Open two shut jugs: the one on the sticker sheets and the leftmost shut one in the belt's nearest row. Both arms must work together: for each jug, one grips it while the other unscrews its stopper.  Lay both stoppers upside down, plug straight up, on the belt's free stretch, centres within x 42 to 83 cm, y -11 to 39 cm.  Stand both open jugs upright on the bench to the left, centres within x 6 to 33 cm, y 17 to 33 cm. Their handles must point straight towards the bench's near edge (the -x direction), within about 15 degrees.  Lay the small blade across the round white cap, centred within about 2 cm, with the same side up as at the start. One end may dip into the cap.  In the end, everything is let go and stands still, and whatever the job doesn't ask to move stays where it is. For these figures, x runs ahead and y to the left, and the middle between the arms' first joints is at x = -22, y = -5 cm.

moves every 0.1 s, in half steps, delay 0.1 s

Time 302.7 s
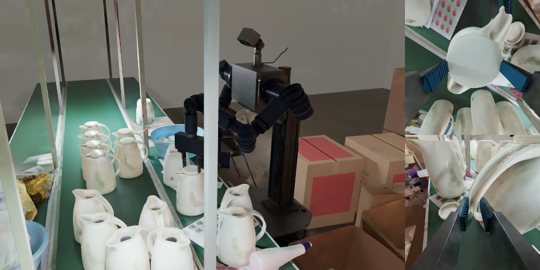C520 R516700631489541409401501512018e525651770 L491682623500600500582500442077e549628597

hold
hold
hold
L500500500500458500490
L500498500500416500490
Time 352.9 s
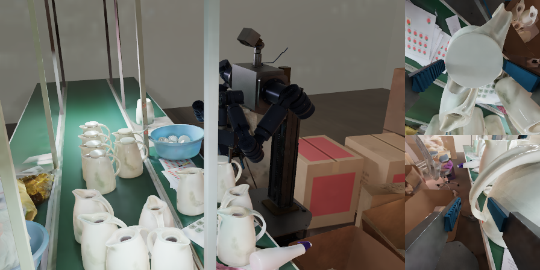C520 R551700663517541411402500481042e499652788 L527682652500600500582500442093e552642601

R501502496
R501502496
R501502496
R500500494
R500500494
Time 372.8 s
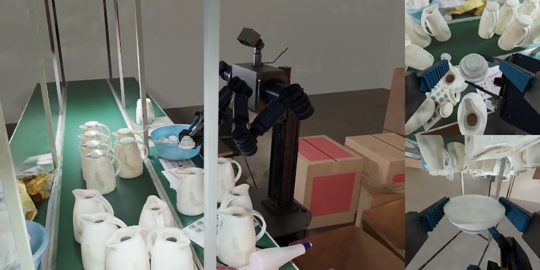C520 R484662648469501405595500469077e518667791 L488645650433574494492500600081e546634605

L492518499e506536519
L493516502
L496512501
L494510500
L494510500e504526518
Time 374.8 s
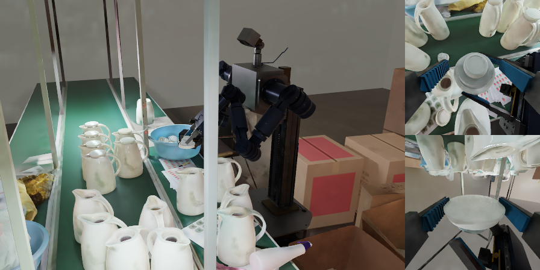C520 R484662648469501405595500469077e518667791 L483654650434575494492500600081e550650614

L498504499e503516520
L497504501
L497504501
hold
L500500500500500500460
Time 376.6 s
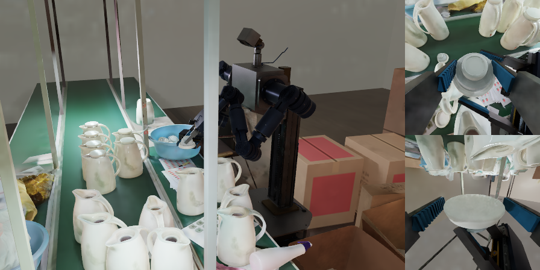C520 R484662648469501405595499469092e518667791 L482655650434575494492500600054e551653617

hold
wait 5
L500488500
L500476500
L500478500
L500478500
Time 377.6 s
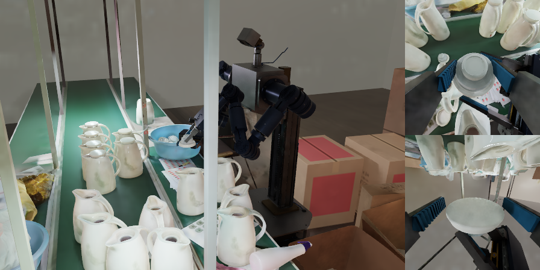C520 R484662648469501405595500469092e518667791 L483652649434575494492500600054e549651618

L500474500
L500472500
L500472500
L500472500
L499472502
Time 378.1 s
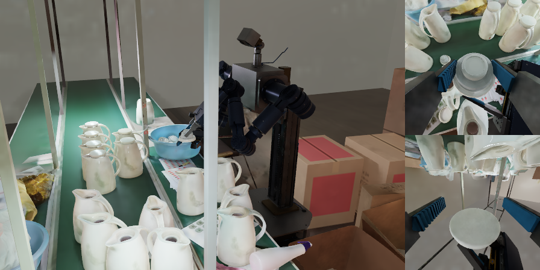C520 R484662648469501405595500469092e518667791 L483646649434575494492500600054e546646620

L499478502
L500490500
hold
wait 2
R504498501498502499500e502502501
R513496507496506501500e512508502
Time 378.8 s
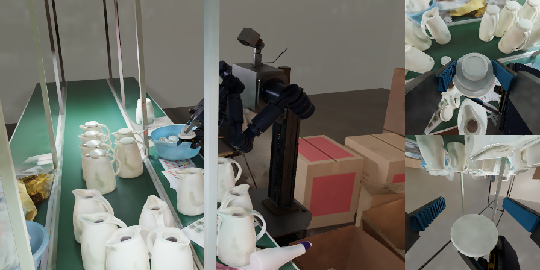C520 R484661648468500405595499468092e519667791 L483642649434575494492500600054e544643621

R522492514494510500500e525514507
R527492525492516497500e537520509
R535494534491520495500e547522510
R540500542494524492500e553522512
R541510551498526489500e557520512
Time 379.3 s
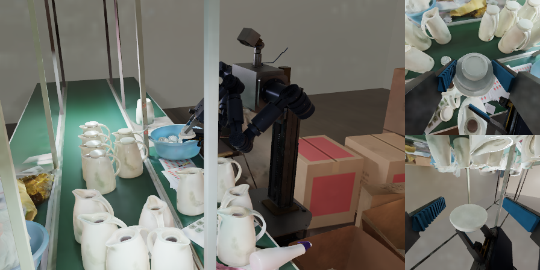C520 R491659655455495411589496455092e527671793 L483642649434575494492500600054e544643621

R544516556501526485500e559518515
R543522558505524485500e557516514
R541528559506520483500e552512514
R537526551508516484500e545510512
R531522539508512488500e536504506
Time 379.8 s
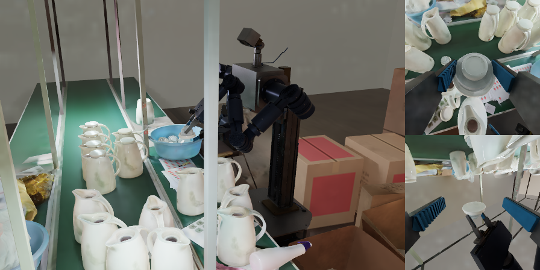C520 R503664670437505423576487437092e541675796 L483642649434575494492500600054e544643621

R519514524505508493500e520502503
R506506508e508500501
hold
hold
hold
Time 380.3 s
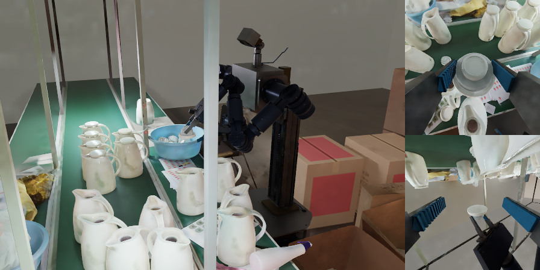C520 R506667674433510426572486432092e545676797 L483642649434575494492500600054e544643621

hold
R490504503499502496500e498500499
R464520511500510489500e491498497
R429538519499520480500e482496491
R399554534496528469500e473492486
R378568550494538462500e466490483
R368578567492548457500e459484477
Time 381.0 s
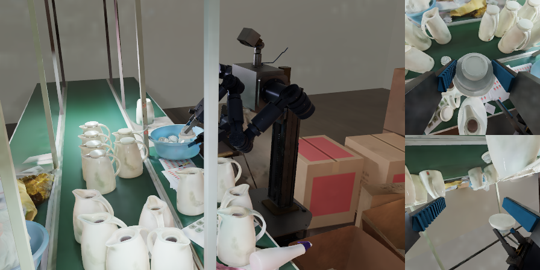C520 R489677680424523439555472421092e541675795 L483642649434575494492500600054e544643621

R366584584490556452500e454482475
R376590598487562448500e452478474
R393590608485568446500e450474474
R419586615485572446500e451470472
R450578612485574448500e452468472
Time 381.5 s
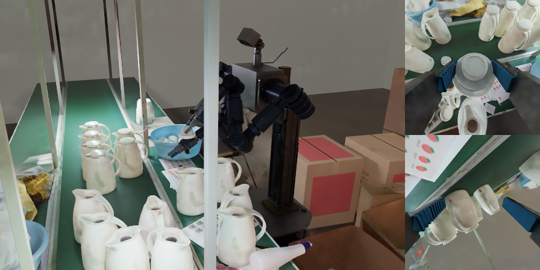C520 R456702707420558482484451414092e528669788 L483642649434575494492500600054e544643621

R481570606487574448500e454464473
R511556593490572450500e456464474
R536542579493568453500e460462475
R554526564495562456500e465464479
R563512550498556459500e469466480
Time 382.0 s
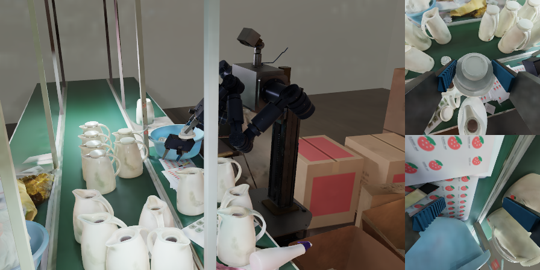C520 R458718733457588520415469457092e517659781 L483642649434575494492500600054e544643621

R566500534502548465500e475466481
R563492525503540469500e478470484
R556488516503530473500e483476488
R541488510504520482500e489482490
R524490504501510490500e495490496
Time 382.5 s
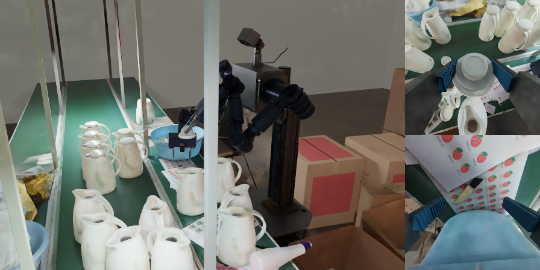C520 R474717741495595531400497494092e511652777 L483642649434575494492500600054e544643621

R508496501e498496499
hold
hold
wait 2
L496502501e500500500
L483506505503498499490e499500502
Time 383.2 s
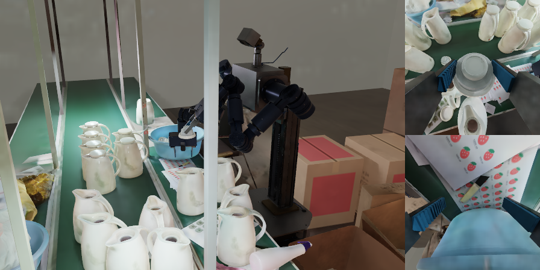C520 R476716742499595532400500497092e510651776 L482642649434575494492500600054e544644621

L469514510e501502503
L455524514504496501490e503506503
L444534514504492499490e502508505
L434544513504492499490e502506507
L425552509504492501490e504510506
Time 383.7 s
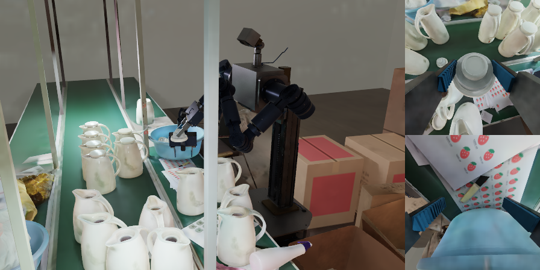C520 R476716742499595532400500497092e510651776 L471648652434575494488497599054e544644622

L419562507504490501490e504510508
L418572503502490501490e503508510
L417582494502492501490e504510508
L422592487502492501490e506512508
L429598483499494502490e505512510
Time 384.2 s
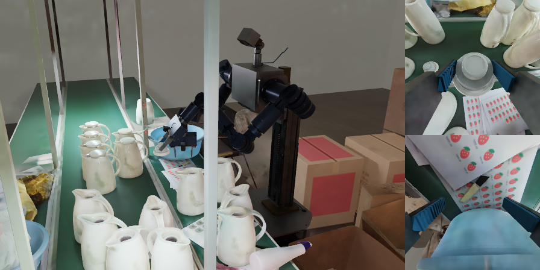C520 R476716742499595532400500497092e510651776 L449668652434575490479495598054e545647624

L438600478497496501490e506512508
L447604475496496501490e503510510
L457604472e504510508
L468602470496500499490e506510506
L478596471e504508508
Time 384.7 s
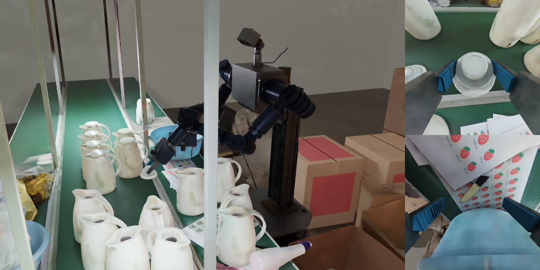C520 R476716742499595532400500497092e510651776 L434696645434574486476497597054e546650626

L488586474496502499490e504508506
L494574476e504506506
L499560480499502497490e502506505
L500542487e502504505
L500524494e501502503
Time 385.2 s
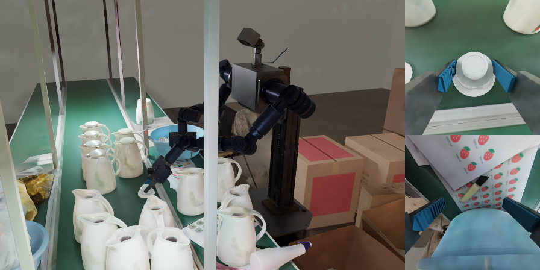C520 R476716742499595532400500497092e510651776 L431716639435575485477500597054e547652627

L501508498e500500500
hold
hold
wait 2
L500512500
L500524500
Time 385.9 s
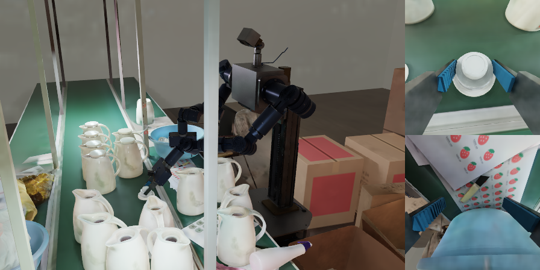C520 R476716742499595532400500497092e510651776 L431718638435575485477500597054e547652628

L500528500
L499518502
L500510500e505510517
L500508500e504510518
L501510503
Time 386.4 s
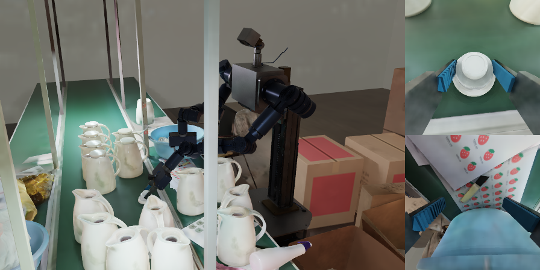C520 R476716742499595532400500497092e510651776 L431723638435575485477500597054e548653630

L499506502498502499526
L499502502498502499526
L500498500500500500517
hold
hold
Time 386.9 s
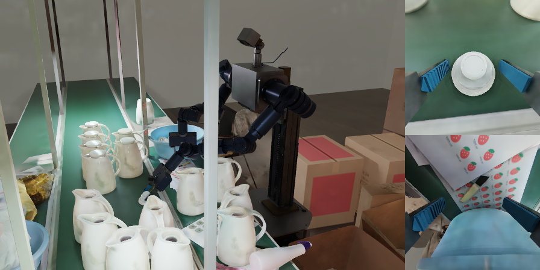C520 R476716742499595532400500497092e510651776 L431725638436575485477500597079e548654631

hold
L500488500
L500476500
L497472501
L500472500
L500472500
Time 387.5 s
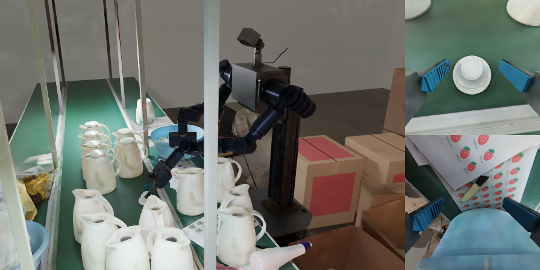C520 R476716742499595532400500497092e510651776 L431720639436575485478500597079e548654630

L501474498
L500474500
L501476498
L500486500500500500513
L500496500500500500513
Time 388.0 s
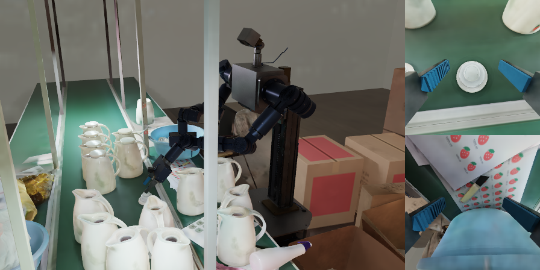C520 R476716742499595532400500497092e510651776 L431713639436575485478500598084e548653629

hold
hold
hold
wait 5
R501510504502500501460
R499518508504502501460
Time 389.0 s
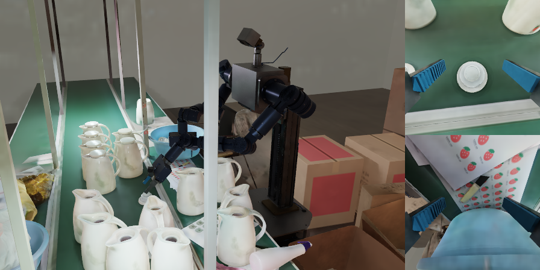C520 R476716742499595532400500497082e510651776 L431713639436575485478500597092e548653629

R501520509504502501460
R500518506502500501474
R501516504503500499490
R500514506
R501512504
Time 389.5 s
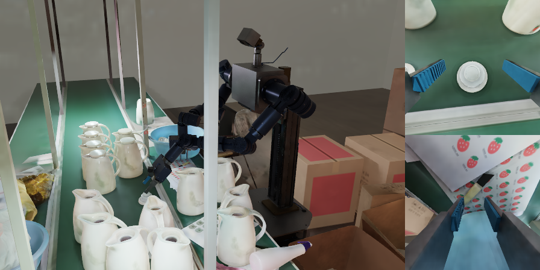C520 R476721744500594534400500499032e511651776 L431713639436575485478500597092e548653629

R499512504502500501500
R499508504
R499506502
R501508503
R501508503
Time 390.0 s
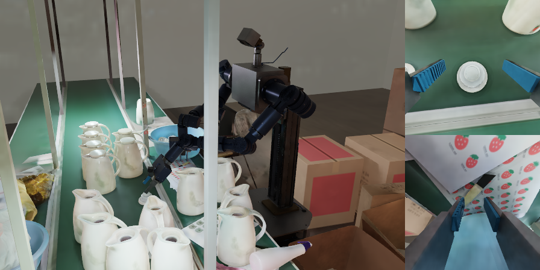C520 R476723744500594535400500499031e511651776 L431713639436575485478500597092e548653629

R499508502
R499508502
R499506502
R499506502
R499506502
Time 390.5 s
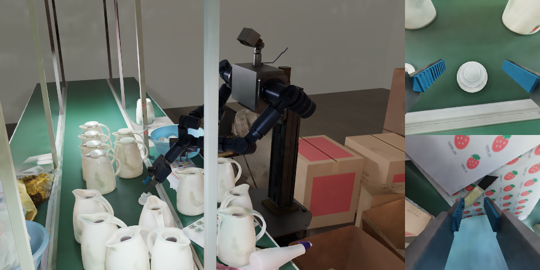C520 R476725745500594535400500499031e512652777 L431713639436575485478500597092e548653629

R499504502
R499504502
R501506503
R499504502
R499504502
